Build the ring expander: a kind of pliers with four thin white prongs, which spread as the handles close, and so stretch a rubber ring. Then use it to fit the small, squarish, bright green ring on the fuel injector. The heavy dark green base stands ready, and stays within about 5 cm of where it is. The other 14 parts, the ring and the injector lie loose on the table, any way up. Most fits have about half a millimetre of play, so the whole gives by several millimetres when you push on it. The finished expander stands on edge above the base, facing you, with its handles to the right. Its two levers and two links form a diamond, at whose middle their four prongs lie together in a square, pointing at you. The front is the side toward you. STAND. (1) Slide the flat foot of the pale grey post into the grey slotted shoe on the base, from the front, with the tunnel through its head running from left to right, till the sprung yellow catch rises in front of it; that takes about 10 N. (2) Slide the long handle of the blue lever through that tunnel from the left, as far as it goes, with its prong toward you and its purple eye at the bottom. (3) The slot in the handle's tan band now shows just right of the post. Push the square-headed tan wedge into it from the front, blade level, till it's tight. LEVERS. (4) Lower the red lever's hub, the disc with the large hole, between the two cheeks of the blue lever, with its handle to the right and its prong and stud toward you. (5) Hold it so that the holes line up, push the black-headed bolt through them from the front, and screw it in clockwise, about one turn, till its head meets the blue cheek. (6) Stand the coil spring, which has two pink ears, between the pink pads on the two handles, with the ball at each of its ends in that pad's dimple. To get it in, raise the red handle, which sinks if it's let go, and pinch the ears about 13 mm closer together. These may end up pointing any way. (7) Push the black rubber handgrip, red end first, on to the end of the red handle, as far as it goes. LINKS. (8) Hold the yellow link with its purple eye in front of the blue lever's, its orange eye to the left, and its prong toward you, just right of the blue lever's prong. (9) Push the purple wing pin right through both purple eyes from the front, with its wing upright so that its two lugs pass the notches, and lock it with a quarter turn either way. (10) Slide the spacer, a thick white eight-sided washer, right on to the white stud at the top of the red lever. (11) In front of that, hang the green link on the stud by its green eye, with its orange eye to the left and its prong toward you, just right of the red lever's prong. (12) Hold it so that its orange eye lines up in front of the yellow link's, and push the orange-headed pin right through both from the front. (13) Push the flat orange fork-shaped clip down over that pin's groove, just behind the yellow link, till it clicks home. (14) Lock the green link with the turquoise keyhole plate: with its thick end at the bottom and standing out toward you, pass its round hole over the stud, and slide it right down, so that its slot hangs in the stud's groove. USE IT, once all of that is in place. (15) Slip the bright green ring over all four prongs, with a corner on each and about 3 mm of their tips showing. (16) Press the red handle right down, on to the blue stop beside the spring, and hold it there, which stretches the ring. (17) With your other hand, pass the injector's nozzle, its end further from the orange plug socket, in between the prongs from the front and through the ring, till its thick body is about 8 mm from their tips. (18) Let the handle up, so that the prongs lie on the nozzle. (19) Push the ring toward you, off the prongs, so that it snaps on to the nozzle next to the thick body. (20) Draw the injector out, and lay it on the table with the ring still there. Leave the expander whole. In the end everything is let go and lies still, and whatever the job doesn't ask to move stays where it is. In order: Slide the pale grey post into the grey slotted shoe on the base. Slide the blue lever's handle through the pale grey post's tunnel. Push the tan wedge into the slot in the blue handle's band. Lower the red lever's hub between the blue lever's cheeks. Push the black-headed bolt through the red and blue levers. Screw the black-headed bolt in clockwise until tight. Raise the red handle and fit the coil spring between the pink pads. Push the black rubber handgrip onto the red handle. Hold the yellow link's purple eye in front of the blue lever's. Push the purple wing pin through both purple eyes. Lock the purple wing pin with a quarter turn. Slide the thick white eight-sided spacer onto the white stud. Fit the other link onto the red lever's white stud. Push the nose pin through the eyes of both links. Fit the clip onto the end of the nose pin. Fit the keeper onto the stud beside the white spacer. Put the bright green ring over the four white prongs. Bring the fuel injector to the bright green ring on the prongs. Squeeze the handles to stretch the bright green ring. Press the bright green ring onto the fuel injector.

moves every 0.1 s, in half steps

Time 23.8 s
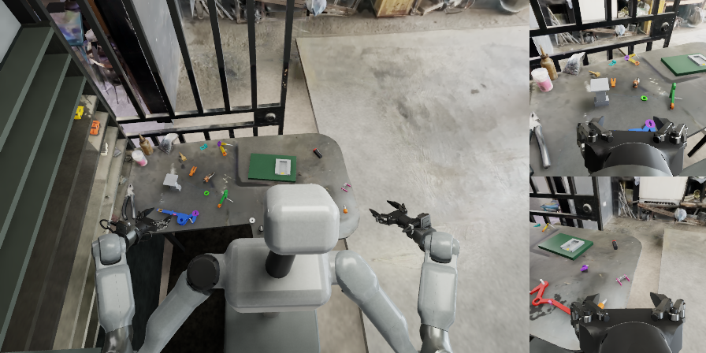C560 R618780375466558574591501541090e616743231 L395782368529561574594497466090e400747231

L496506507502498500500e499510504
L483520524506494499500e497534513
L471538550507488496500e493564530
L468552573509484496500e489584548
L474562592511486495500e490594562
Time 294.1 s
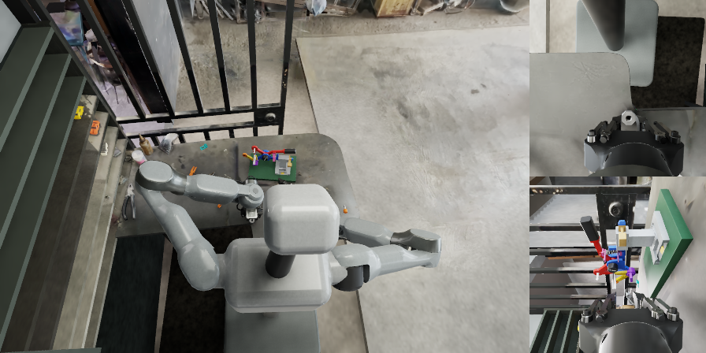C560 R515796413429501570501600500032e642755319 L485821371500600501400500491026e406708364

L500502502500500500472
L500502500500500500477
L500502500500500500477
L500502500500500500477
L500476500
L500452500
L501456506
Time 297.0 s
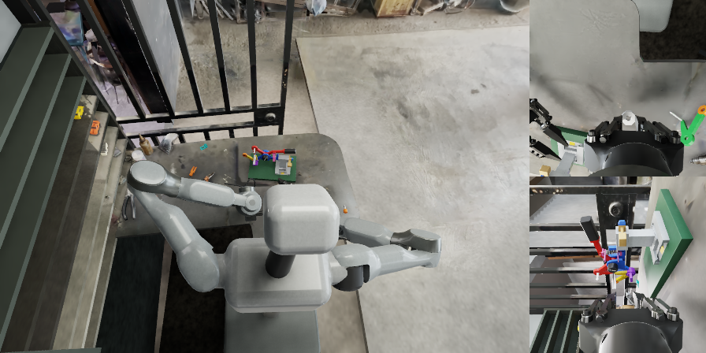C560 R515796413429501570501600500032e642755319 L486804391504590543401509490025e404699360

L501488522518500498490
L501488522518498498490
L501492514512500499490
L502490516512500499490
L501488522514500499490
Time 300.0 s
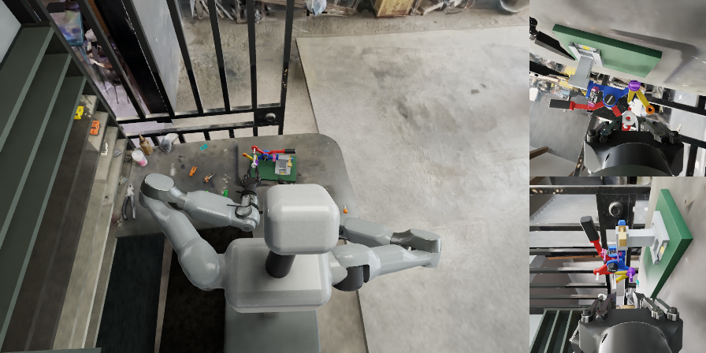C560 R515796413429501570501600500032e642755319 L487783426509526596403526502025e401731363

L497496521512498497490
L499492521512498497490e488546484
L499498515510500500490e483556479
L497498513508498498490
L498498511506498499490
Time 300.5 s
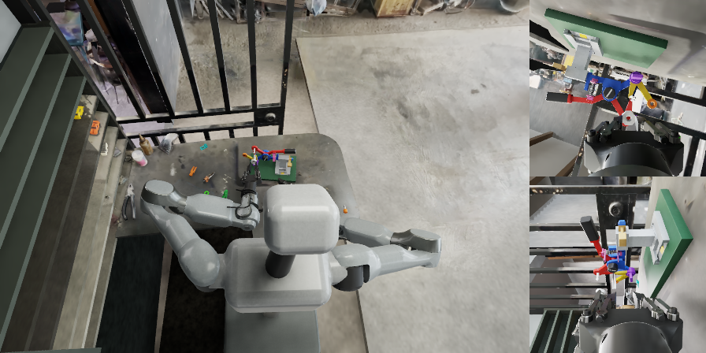C560 R515796413429501570501600500032e642755319 L487781430509517598404527504025e399739361

L501496512508500498490e489542480
L501498512508500498490e484552475
L494502510
L498496511506500499490
L498496511506500499490e491538479
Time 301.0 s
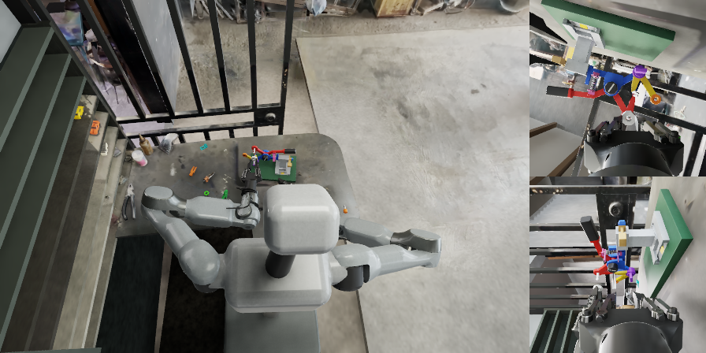C560 R515796413429501570501600500032e642755319 L488779432509511599404528506025e398746358

L498502509504500501490e489550472
L496502507504498499490
L498498509506498499490
L500496510506500499490e497536480
L500498510506500499490e494544473
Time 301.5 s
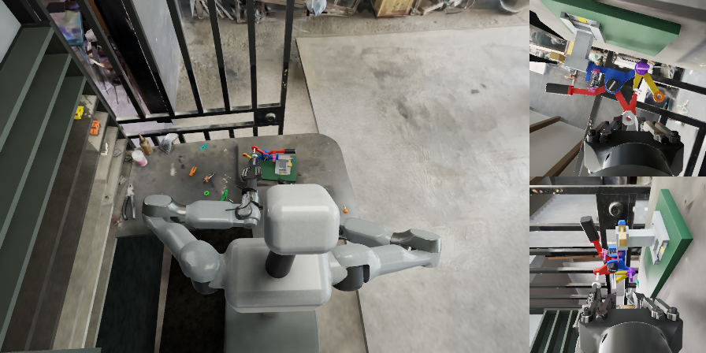C560 R515796413429501570501600500032e642755319 L488778434509505599404529507025e396755353

L494502510
L497502505
L499498506504500499490e497534478
L500498508506500501490e498544472
L495506505
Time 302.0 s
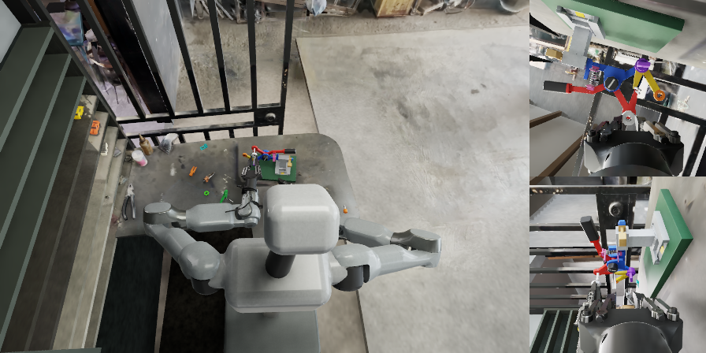C560 R515796413429501570501600500032e642755319 L488777436509502600405529508025e396762349

L497502503
Le498510492
Le499510494
hold
hold
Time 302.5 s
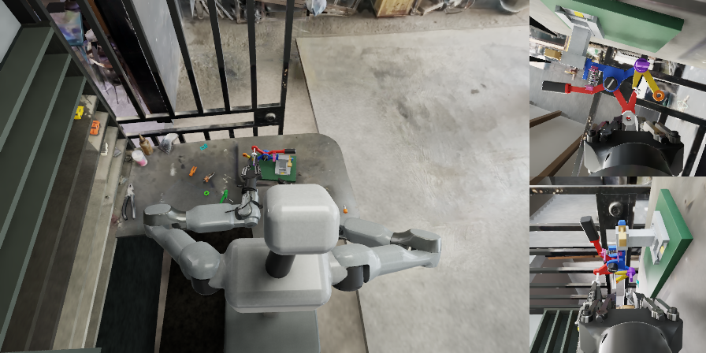C560 R515796413429501570501600500032e642755319 L487777436509502600405529508025e396764347

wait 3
L500502500
L500502500500500498490
L499502504
L500502508e502526483
L500502508e504530481
L498504509498498499490
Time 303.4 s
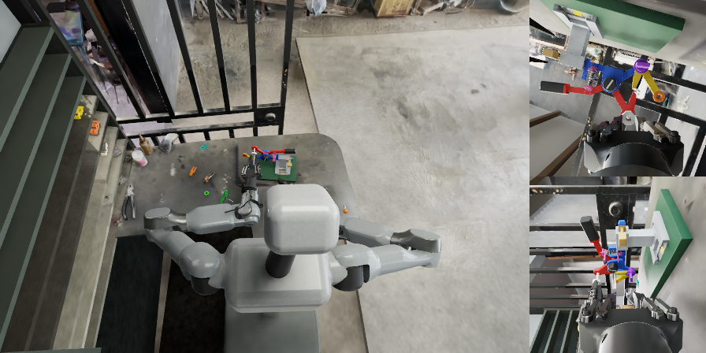C560 R515796413429501570501600500032e642755319 L487778438509502600405529508025e396767345

L500500508
L502498510
L502498510e504514493
L502498510498500500490e504518491
L500502508
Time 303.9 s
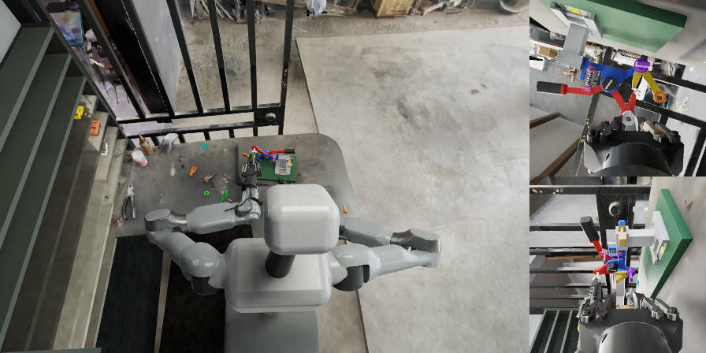C560 R515796413429501570501600500032e642755319 L487778440509503600405529507025e397769344

L500500510
L500500510
L500500510
L500498510
L500500510
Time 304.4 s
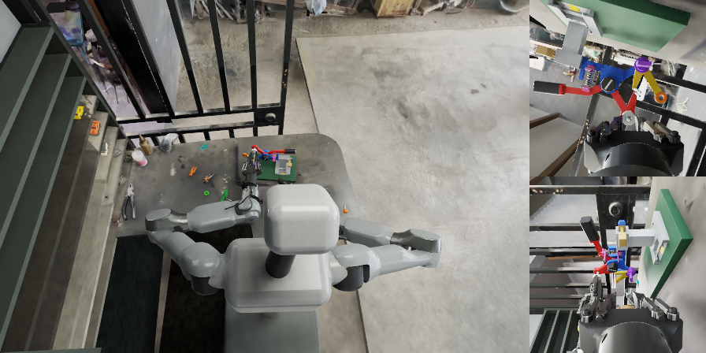C560 R515796413429501570501600500032e642755319 L488778442509503600405529507025e397769345

L501500512498498500490e508512498
L501500512e508514498
L500500510
L500500508
L500500508
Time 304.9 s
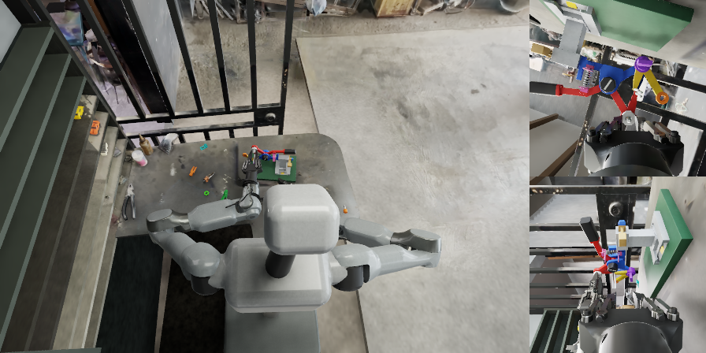C560 R515796413429501570501600500032e642755319 L488778444508504600404529506025e398771345

L499498506
L499498504
L499498502
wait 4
L499498502500500500514
L499498502500500500510
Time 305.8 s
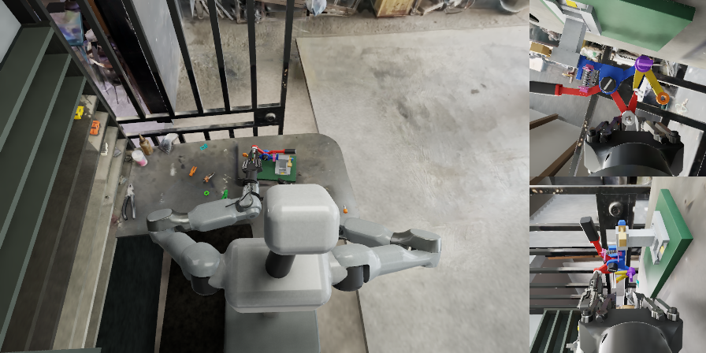C560 R515796413429501570501600500032e642755319 L488777445508504600405529506029e398771345

L498500500500500500508
L501502498
hold
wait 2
R494490499497500497500 L502502491
R489480498495500495500 L500500484
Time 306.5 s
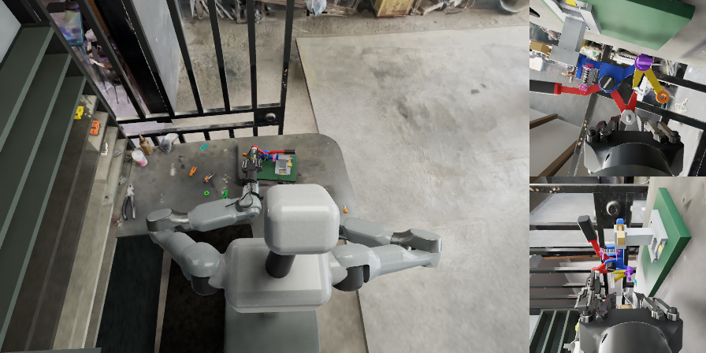C560 R514796413429503570503600498032e643755319 L487777444508504600405529506033e398770345

R488466501495500495500 L499500480
R488466503495500495500 L499500480
R488464503497500495500 L499500480
R488466503497500495500 L499500480
R494476501 L501500487e501514487
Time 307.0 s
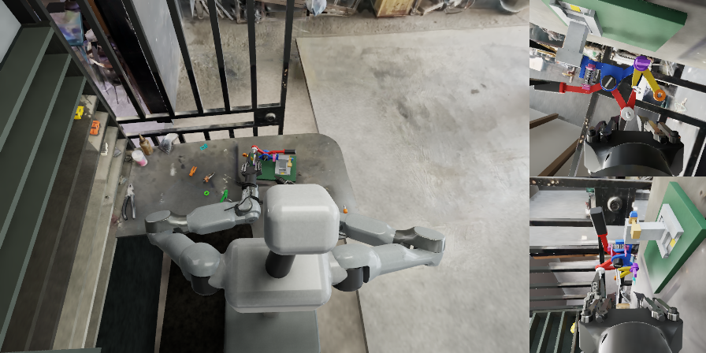C560 R511789413429510569507599493032e643752319 L487777440508505600404529506033e397771343

R494476501499500496500 L500500490e501516487
R492478502495500495500 L499496488
R488466503497500495500 L501494485
R488466503497500495500 L499494486
R486466501497500495500 L499496486
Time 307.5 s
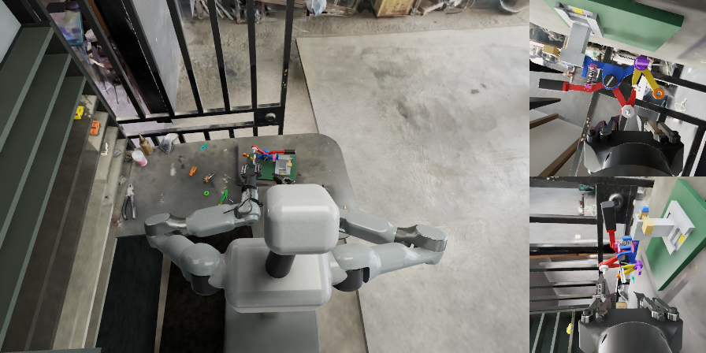C560 R508784412429517569512599488032e643750320 L487776437508505600405529506033e397772341

R488466501497500495500 L499496486
R486464501495498497500 L499496486e501516485
R486464501495500497500e494512508 L499496486e502518483
R490474502e495516503 L500498490
R487478499500498498500 L501494494
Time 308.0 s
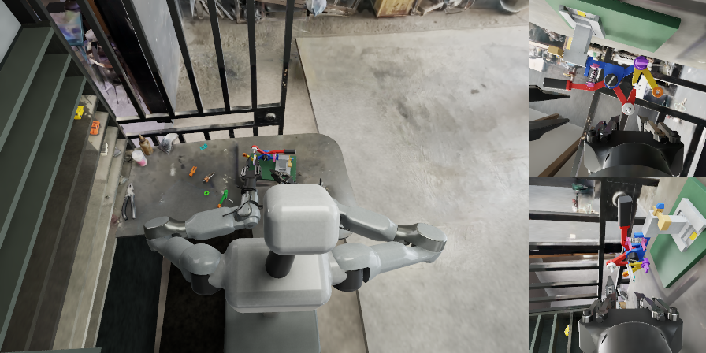C560 R506777413430522568516598485032e643751322 L487775434508505600405529506033e396774338

R490484500497500495500 L499492496
R488474501497500497500 L500490498
R487474499 L498490499e504512491
R490478500500500498500 L498490499e504514489
R492482500497500497500e491520506 L499492496
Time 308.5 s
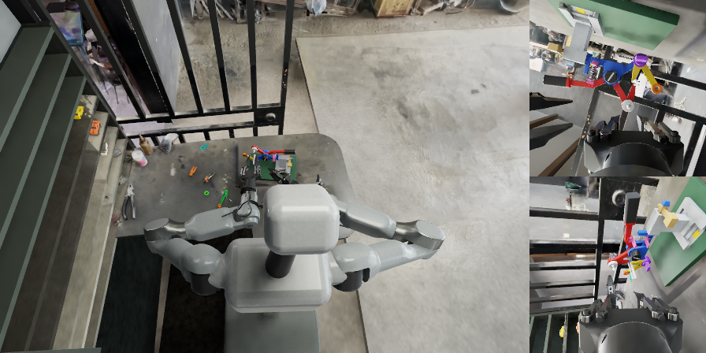C560 R504774413431528567521596481032e641752326 L486774433508505600404529506033e396776337

R492480500e491522504 L503492497
R492482500498498500500 L501492498
R491490498 L501494498
R492486500500500498500 L500494498e506514490
R494488499 L500494500e506516488
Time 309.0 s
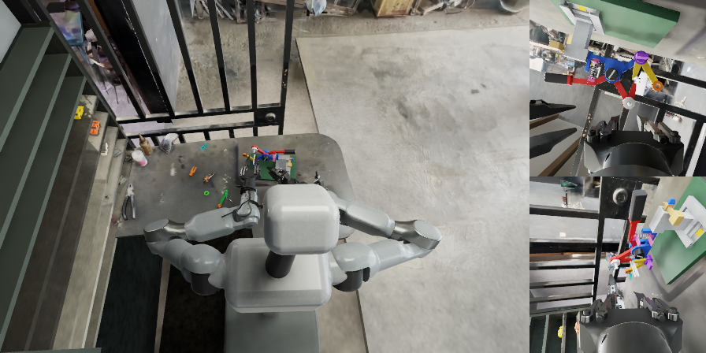C560 R503772413432531566522595479032e640755327 L486773433508505600404529506033e396777336

R494484499500500500500e489524505 L501494498
R496488501498500499500e488528503 L501494498
R491488498 L501494498
R491488498 L501494498
R496492499 L502496500e506514492
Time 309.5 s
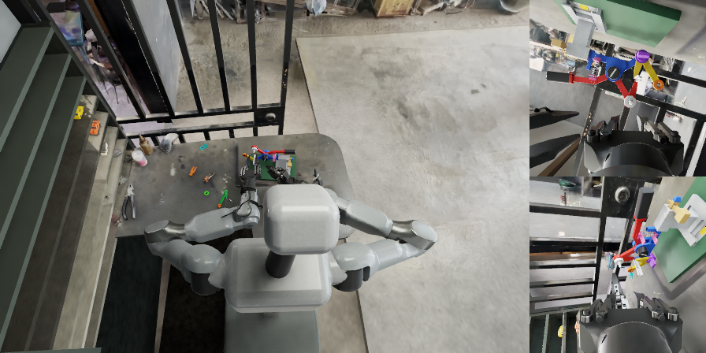C560 R501769413432532566523595478032e638759329 L487771433508505600404529506033e397778335

R496492501498500499500e489522505 L500496500e508516490
R496492501e485528508 L500496498
R492486500 L501494498
R493490497498500499500 L502494500
R496492499 L502496500
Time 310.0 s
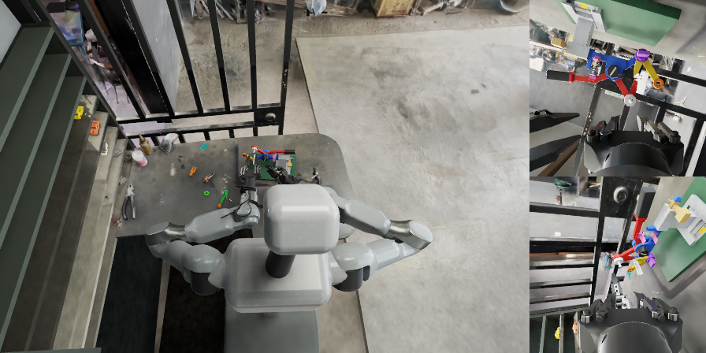C560 R501768412433535565525594476032e636762330 L486771432508505600404529506033e397779334

R496490501e492518500 Le507512494
Re493518496 Le507510494
hold
hold
hold
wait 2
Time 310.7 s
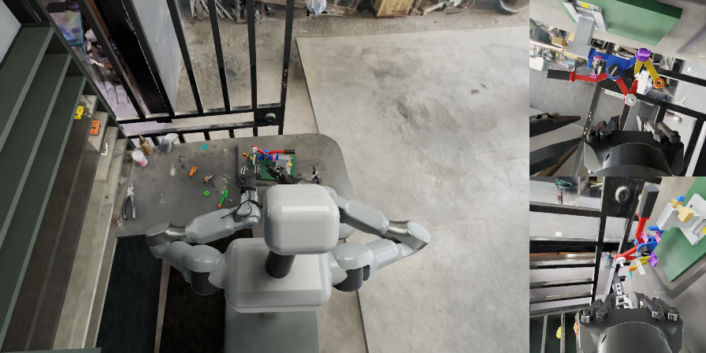C560 R501767413433535565525594476032e635764330 L487771432508505600405529506033e397780333

L492506492493500504490
L484512485487502507490
L477508483488502509493
L483504488491502506500
L483502488489502507500
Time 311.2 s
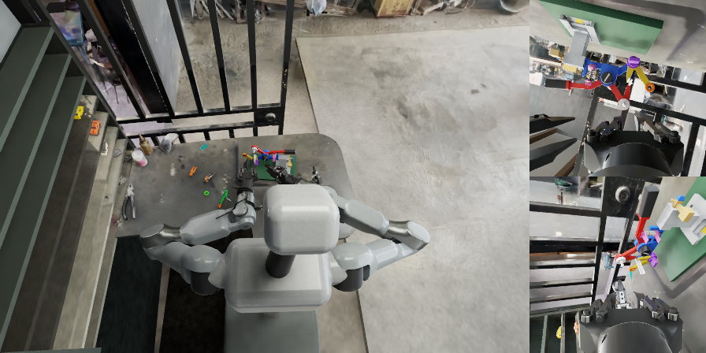C560 R501767413433535565525594476032e635764330 L484774429509515598403524506024e393777331

L480508484488504509500
L477502483488504509500e477484479
L477506483485504508500e479486480
L484504485491502504500
L482506486491502506500
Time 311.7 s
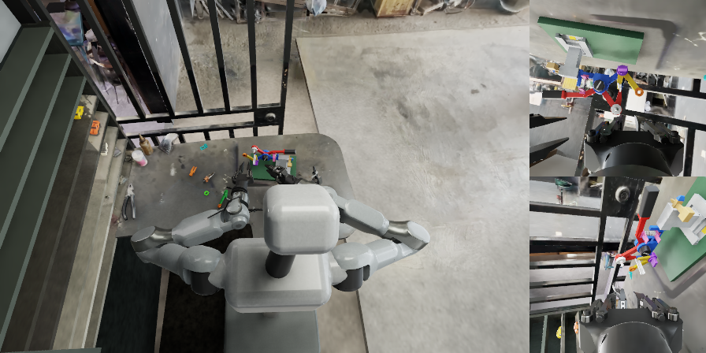C560 R501767413433535565525594476032e635764330 L479776425511527596402518507024e388772327

L481512482486504509500
L477506483486504509500
L478504485488504509500
L481502488491502506500
L483504488491504506500
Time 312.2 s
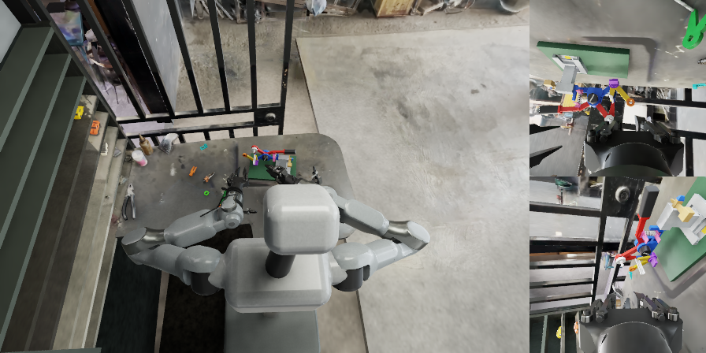C560 R501767413433535565525594476032e635764330 L475779420513540591401512509024e383766324

L480508484487506507500
L478506485488506509500
L478504485488504509500
L483504488491504506500
L481502490491504506500
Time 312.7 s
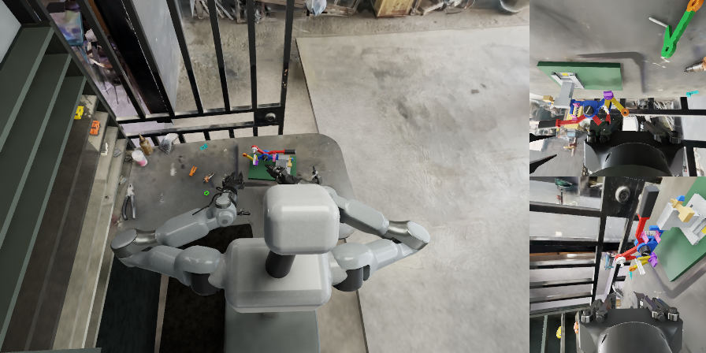C560 R501767413433535565525594476032e635764330 L470782416514551585401506513024e378759320

L480510484487506507500
L478506485487506507500
L478508485487506507500
L483502490491504506500
L481506490491504506500
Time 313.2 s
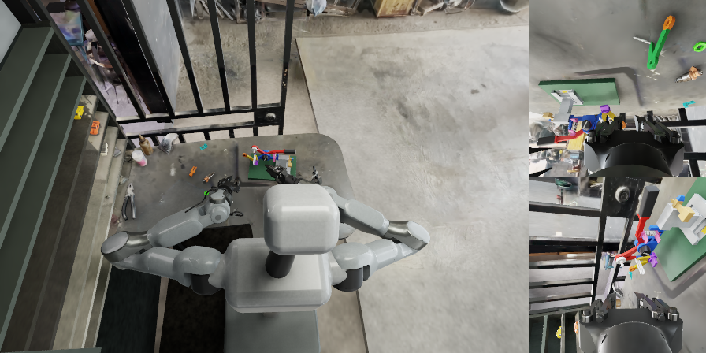C560 R501767413433535565525594476032e635764330 L466785412515561578402502518024e375752316

L480510486489506507500
L476510485487506507500
L476510485485506508500
L480506492491504506500
L480506494491504506500
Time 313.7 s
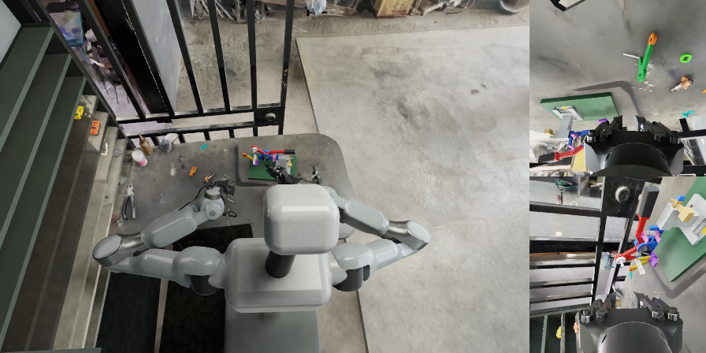C560 R501767413433535565525594476032e635764330 L462788407516571569403499524024e372746312

L478514487487506507500e491468488
L475512489487506507500e491464486
L474514487487506507500
L482510492491504504500
L481512490489506505500
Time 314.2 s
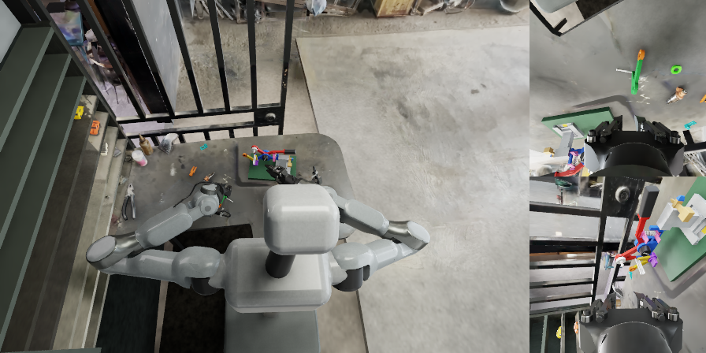C560 R501767413433535565525594476032e635764330 L458792403517579559405497531024e370740309

L481516488487508505500
L475516489487506505500
L477516489487506505500
L480512492489504507500
L480512492491504506500
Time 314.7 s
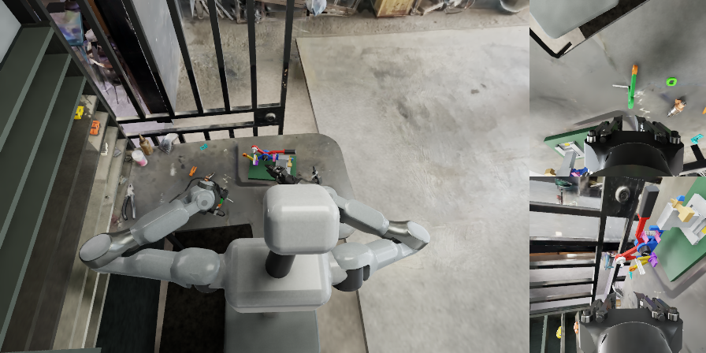C560 R501767413433535565525594476032e635764330 L455796399517586549408496538024e369732308

L482516492489506505500
L478516493489506505500
L481514496491506504500
L481512496493504504500
L485512495493504504500
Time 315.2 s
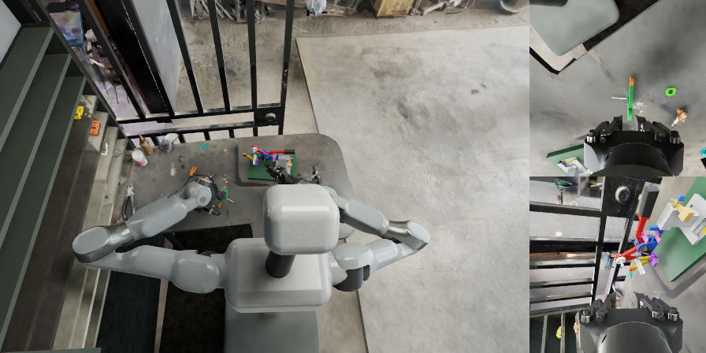C560 R501767413433535565525594476032e635764330 L452800397518590540410498544024e370718309

L487508497495502503500
L488508501495502503500
L492508500494504501500
L490508500494502501500
L490508500497502503500
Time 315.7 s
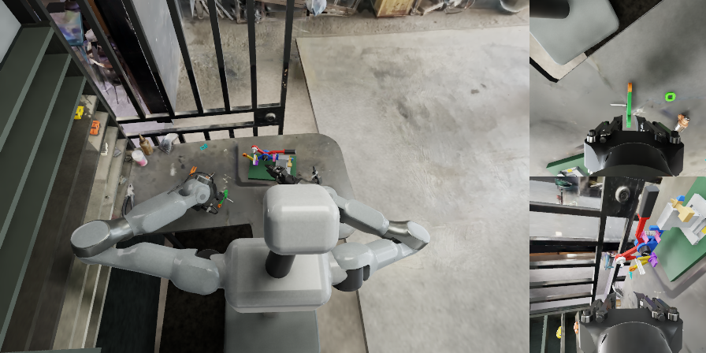C560 R501767413433535565525594476032e635764330 L450802396517592535412499547024e371711311

L494508499497502503500
L493508497496502501500e511464510
L494508499496502501500e511458512
L488506501497502503500
L492506500494502501500
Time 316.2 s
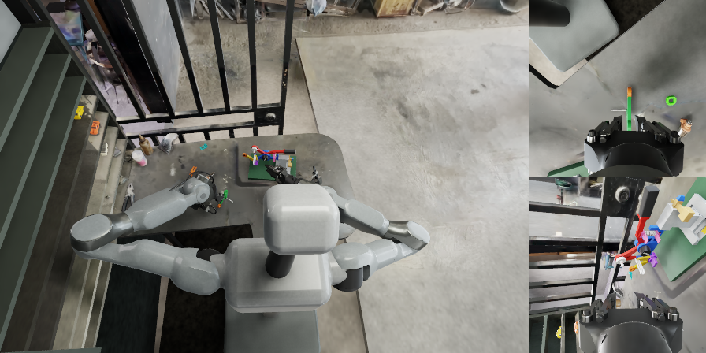C560 R501767413433535565525594476032e635764330 L449804395517594530413499550024e373705314

L494508499e514462515
L494508499496502501500e519452518
L490506500
L491504504499500502500
L494506501497502503500e521458518
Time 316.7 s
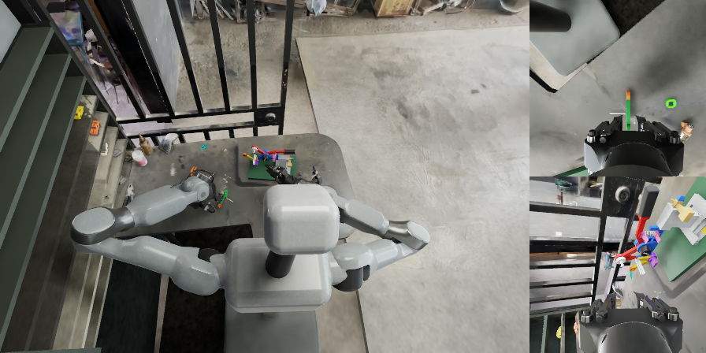C560 R501767413433535565525594476032e635764330 L449806394517595527415500552024e376698316

L496506499e527448520
L493502504
L496502501
hold
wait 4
L501510506
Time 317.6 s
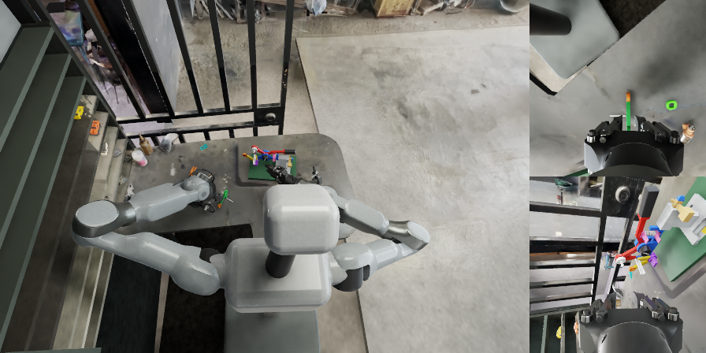C560 R501767413433535565525594476032e635764330 L448807394516595526415500552024e379692319

L502522510
L504528507500500498500e524472533
L503520505e529462528
L497522503
L501524506
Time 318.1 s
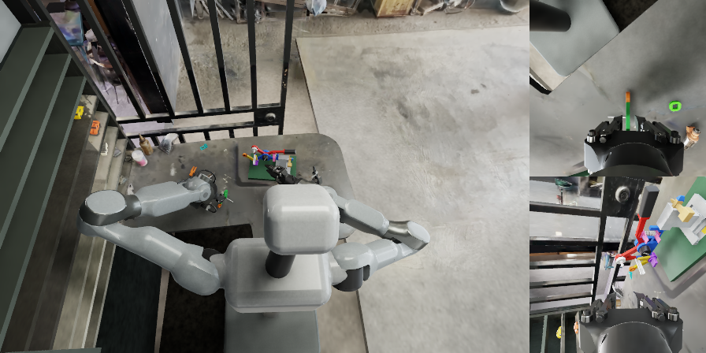C560 R501767413433535565525594476032e635764330 L449813396517595527414501552024e384688326

L505530505e518492533
L504524507502502500500e519490530
L500522502
L500514498
L500506500
